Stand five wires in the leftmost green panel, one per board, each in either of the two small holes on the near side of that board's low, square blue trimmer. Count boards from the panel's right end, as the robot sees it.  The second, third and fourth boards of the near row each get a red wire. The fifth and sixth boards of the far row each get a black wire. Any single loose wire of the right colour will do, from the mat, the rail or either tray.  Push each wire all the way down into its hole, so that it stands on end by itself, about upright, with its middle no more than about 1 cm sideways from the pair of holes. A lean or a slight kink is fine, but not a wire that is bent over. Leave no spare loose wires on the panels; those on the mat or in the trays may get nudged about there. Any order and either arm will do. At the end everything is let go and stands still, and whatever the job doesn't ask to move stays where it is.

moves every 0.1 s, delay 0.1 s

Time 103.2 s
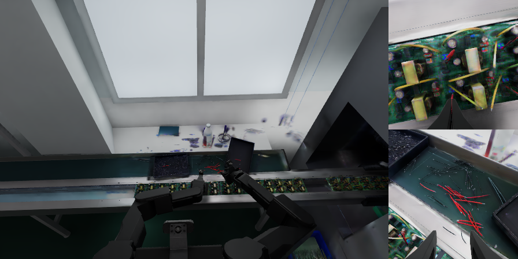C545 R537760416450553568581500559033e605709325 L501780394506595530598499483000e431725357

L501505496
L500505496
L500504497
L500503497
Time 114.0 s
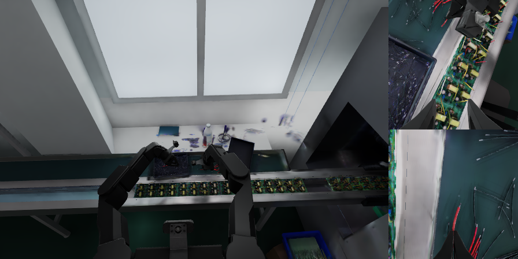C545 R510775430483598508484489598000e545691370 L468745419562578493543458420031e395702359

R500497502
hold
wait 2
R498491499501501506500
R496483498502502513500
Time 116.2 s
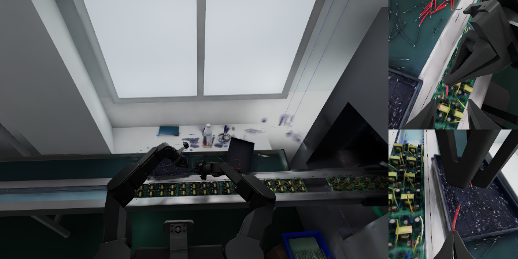C545 R487760417412542523515477596000e575712353 L481748418560579491542459419031e404701363

R504503499 L499504500
R502500501 L500502500
hold
hold
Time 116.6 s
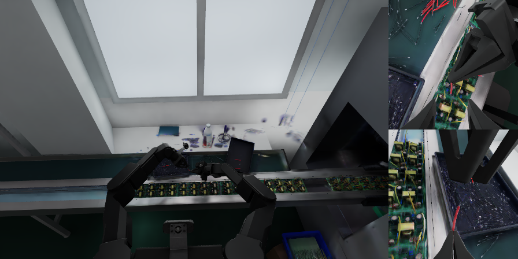C545 R488761417412542523515478596000e576713352 L481749419560580491543459420031e405701363

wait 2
L501503499
L501507498499500498500
L501510497
L501513496498500498500
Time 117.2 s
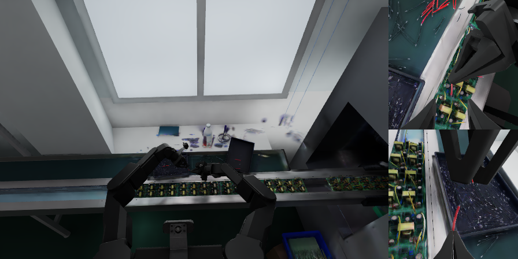C545 R488761417412542523515478596000e576713352 L481749419561579491542458420031e405701363

L505516495
L508516495
L512514494
L510511494
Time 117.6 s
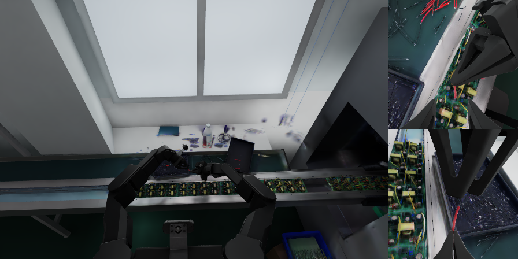C545 R488761417412542523515478596000e576713352 L482753418563577491542456420031e405703363

L507510495500501501486
L505510496500501501486
L506511495499501500493
L508512495
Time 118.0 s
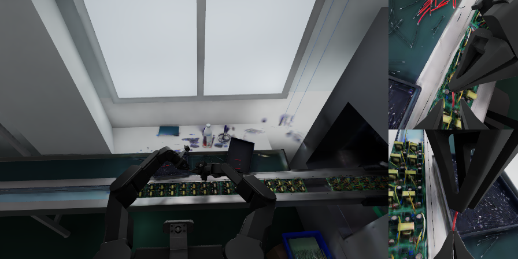C545 R488761417412542523515478596000e576713352 L484755418563577491541456420016e407704363

L508513494
L506511495
L504508495
L503505497
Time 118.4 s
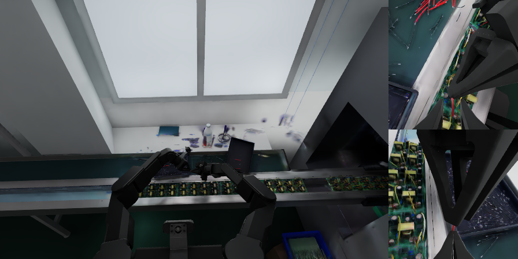C545 R488761417412542523515478596000e576713352 L486757417563577490541456420017e408705363

L503505496
L503505496
L503505496
L504503496
L503502498
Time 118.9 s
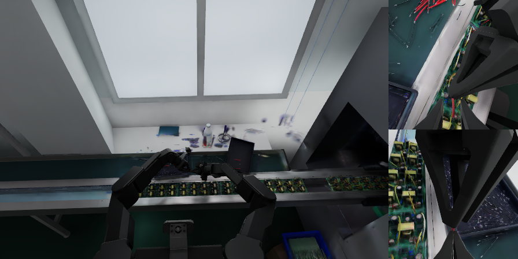C545 R488761417412542523515478596000e576713352 L486758417563577490541456420017e409706363

L502500499
hold
hold
hold
L500500500500500500483
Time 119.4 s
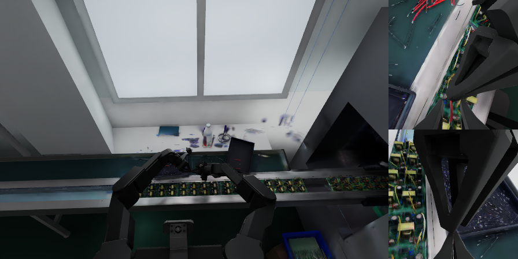C545 R488761417412542523515478596000e576713352 L486758417563577490541456420017e409706363

L500500500500500500483
L500500500500500500495
hold
hold
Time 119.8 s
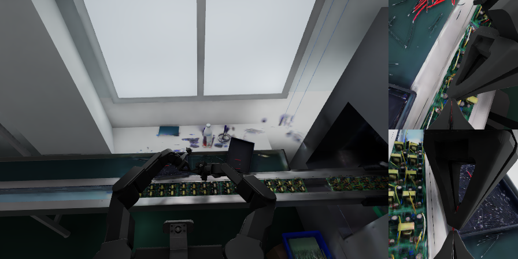C545 R488761417412542523515478596000e576713352 L486758417563577490541456420000e409706363

hold
R500500500500500500514
R500500500500500500514
R500500500500500500511
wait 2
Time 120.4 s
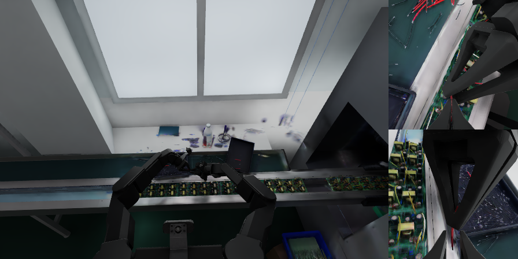C545 R488761417412542523515478596013e576713352 L486758417563577490541456420000e409706363

hold
R507499498500500500514
R513498497500500500514
R520497497500500500512
R522497497500501500505
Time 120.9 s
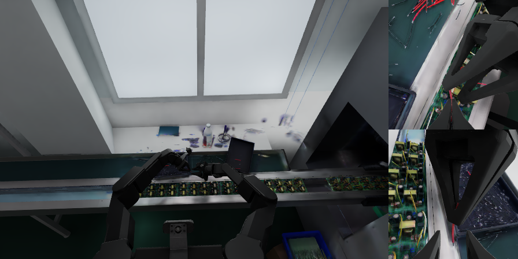C545 R491760416412542523515478596027e578712351 L486758417563577490541456420000e409706363

R514498498
R505498498
R500500498
R501500498
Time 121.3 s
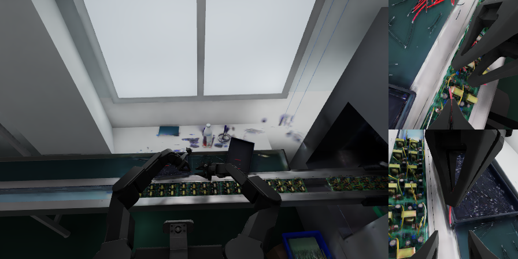C545 R494760416413542524516477596029e580711350 L486758417563577490541456420000e409706363

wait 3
R502502499
R502502499
R501502499
hold
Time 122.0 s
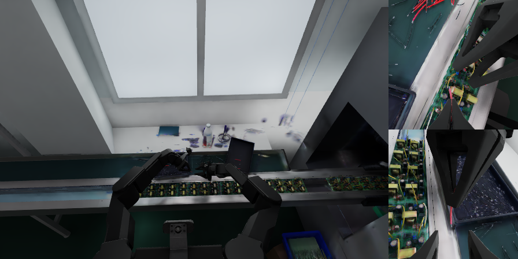C545 R494760416412542524516477596029e582711349 L486758417563577490541456420000e409706363

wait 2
R511496498498505500500 L500500499498494505500
R522492496496511500500 L499500498495488509500
R535490493495517501500 L501497488493486512500
R538491492494520501500 L497497486492481515500
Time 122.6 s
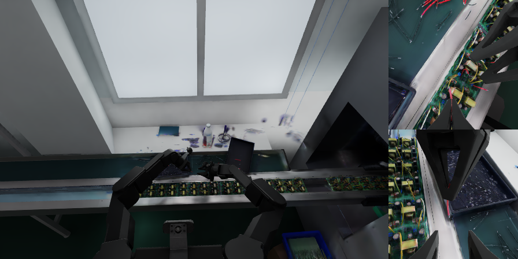C545 R503758416418544536532483593029e588712343 L487760416554584493561455434000e409706363

R532496491493520502500 L495497482492481516500
R526498494493520502500 L497496480492482516500
R519502496493520502505 L499497479493481516500
R515503497494521502505e507515480 L500497480493481516500
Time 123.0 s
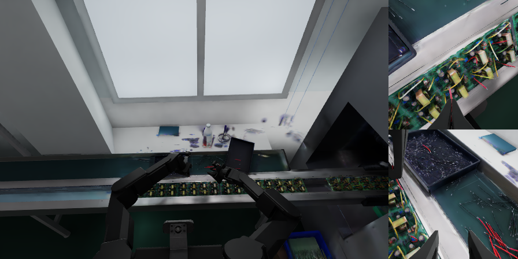C545 R518758416434549557561492578031e597715332 L483764408534594493589466469000e410705363

R507503497494518502500e501517486 L506496480493483515500
R500501496495514503500 L508499482494484515500
R496497499497510502500 L504505487497489511500e520487507
R492497499497507503500 L501510490499493507500e512492504
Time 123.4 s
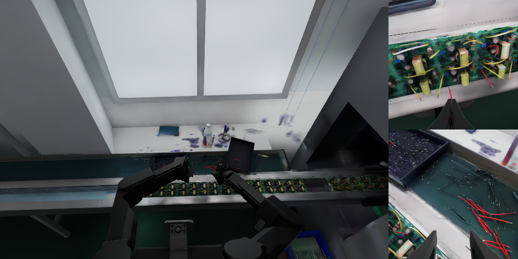C545 R524760416450553568579497561033e599719327 L485768399518598487598481496000e416704365

R490498498498503502500 L496512494500497505500
R488499498 L500515495
R489499499 L501514494
R490500500 L500515493
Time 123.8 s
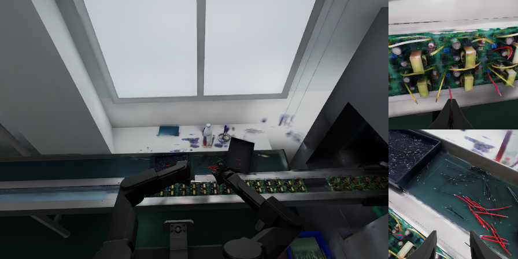C545 R524759416452554569581499558033e599719327 L484773397514598487599485499000e418705365

R490500500 L499507498
R490500500
R493500500 L499499502
R497500500 L499499502
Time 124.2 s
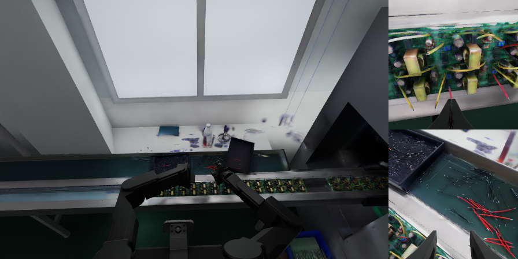C545 R522759416451554568581499559033e598720327 L485775396514598486599485499000e418707364

L499499502
hold
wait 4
L500501500
L501504498501501499500
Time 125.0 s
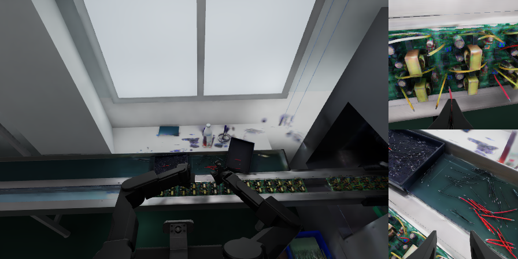C545 R521759416451554568581500559033e598720328 L484775396514598487599486499000e418707364

L502506497
L502508494499502499500
L502509493
L501509494
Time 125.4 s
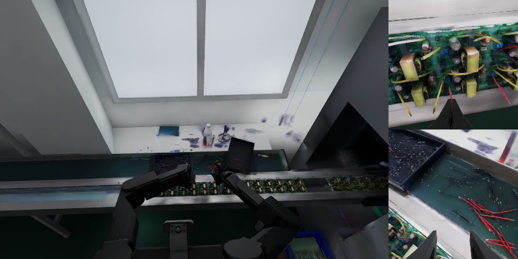C545 R521759416451554568581500559033e598720328 L485776396515598488599485496000e418708364

L501508495499501499500
L501508494
L499506496
L499504497e500498500
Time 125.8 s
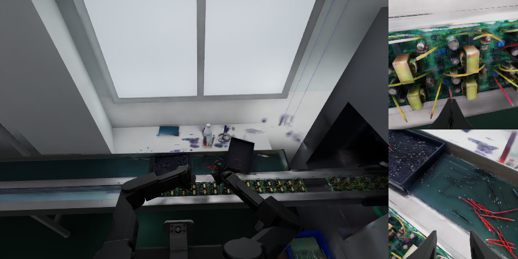C545 R521759416451554568581500559033e598720328 L486778395515598488599484495000e418709364

L499503498e500498501
L498500498
L499499501
L499498501
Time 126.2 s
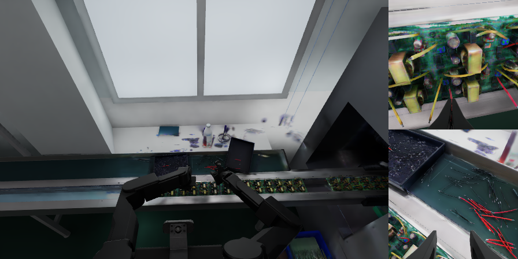C545 R521759416451554568581500559033e598720328 L486779394515598487599484495000e419709363

L499499501
L499499501
hold
L500499501
L501499502501501499500
L501499502
hold
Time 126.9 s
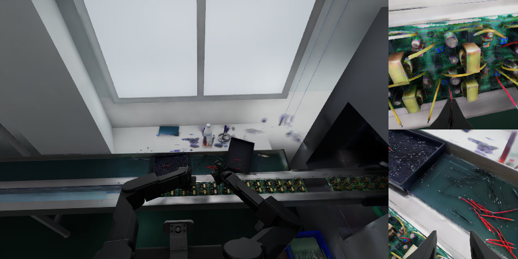C545 R521759416451554568581500559033e598720328 L486779394516598487598483494000e419709363

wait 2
L500501500
L499502501501500501500
L499503500
L500503499
L499504499
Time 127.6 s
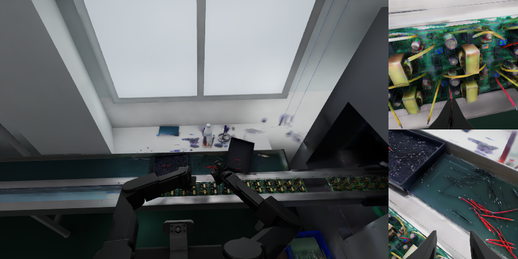C545 R521759416451554568581500559033e598720328 L486779394516598488598483494000e419709363

L499505498
L499504499
L499503499
L499503499
L499503499
L500503499
L499503499
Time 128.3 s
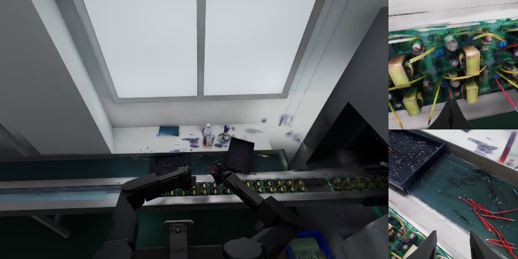C545 R521759416451554568581500559033e598720328 L486779394516598489598484494000e419709363

L499503499
L499503499
L499503498
L499502498
L500502499
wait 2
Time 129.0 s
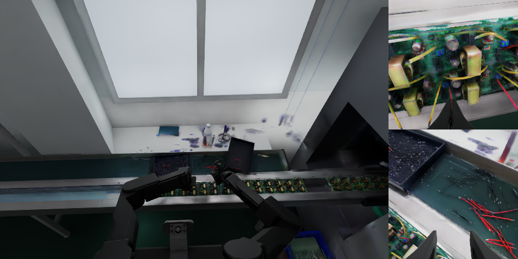C545 R521759416451554568581500559033e598720328 L486780394515598489599484494000e419710363

hold
L500501499
L501502498
L501502498
L500502499
L500502499
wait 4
L500499500
L500497500499500499500
L500495501
L501493503
L502493502
L502493502500500499500
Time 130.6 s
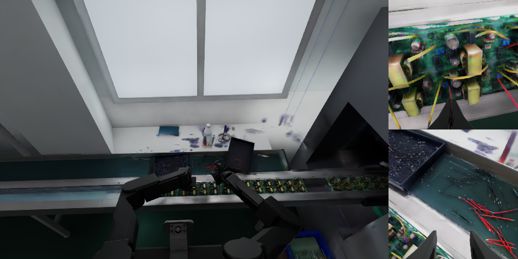C545 R521759416451554568581500559033e598720328 L486780394515598488598484494000e419710363

L502493503
L502493503
L501493503
L501493504
L501493504
L501494503
L501495502
L501496502
L501496502
L501497502
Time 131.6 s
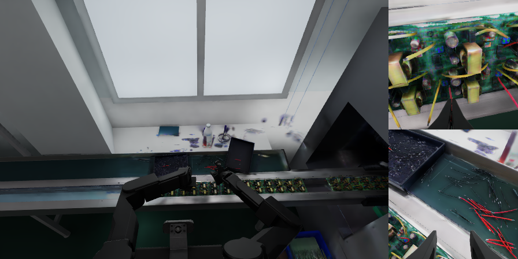C545 R521759416451554568581500559033e598720328 L486780394515598487598484494000e419710363

L501498501
hold
hold
L500500499499500500500
L499501498
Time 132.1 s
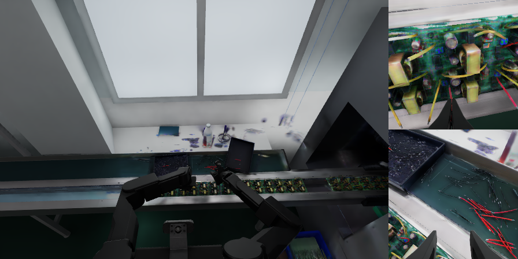C545 R521759416451554568581500559033e598720328 L486780393516598487598484494000e419709363

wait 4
L500503498
L500506497
L500506497
L500507497
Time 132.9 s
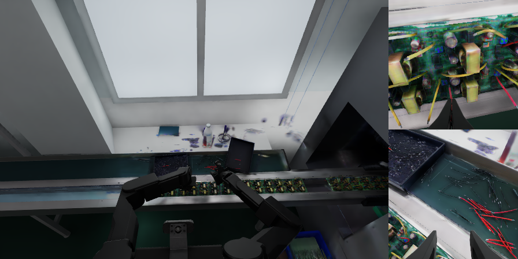C545 R521759416451554568581500559033e598720328 L486780394516598487598483494000e419709363

L499507497
L499507497
L499507496
L499507496
L499507496
L499507496
L499507496
L499506497
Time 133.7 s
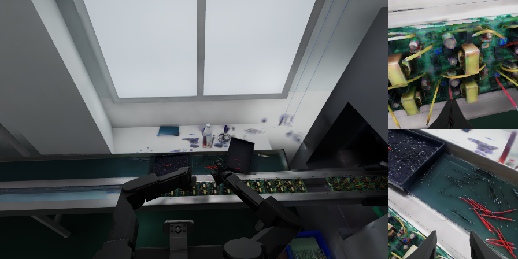C545 R521759416451554568581500559033e598720328 L486780393516598487598483493000e419710363

L499504498
L500503498
L500503498
L499502499
hold
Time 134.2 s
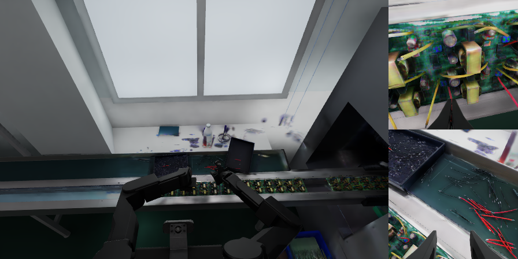C545 R521759416451554568581500559033e598720328 L486781392516598486598483493000e419710363

hold
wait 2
R501501501496507502500 L500499501501499500515
R501501502493515503500 L500499501501499500515
R494499502490520505500 L500494500500500500511
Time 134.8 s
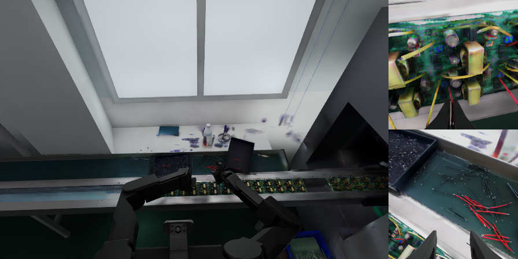C545 R524760417457557570586502551033e596721328 L486781393516598487598483494008e419711363

R489500501486524506500 L500488500
R488500506486525506500 L500477502
R488498512487525506500 L500468503
R493496520488526505500 L500461511506505495500
